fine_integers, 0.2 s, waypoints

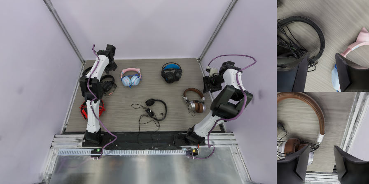R 318 -478 114, 26 3 -97, 8 -100 -1, 50. L 520 254 120, 40 32 -86, 65 -76 2, 50. Camera -117 14 855, 51 2 -86, -1 -100 -2
31762,-47813,11359,-30895,-1155,-4095,4969,51964,25399,12032,-26952,-10132,-7518,5004

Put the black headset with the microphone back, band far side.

31776,-47776,11368,-30949,-1128,-4040,5012,51932,25474,11833,-26929,-10131,-7455,4978
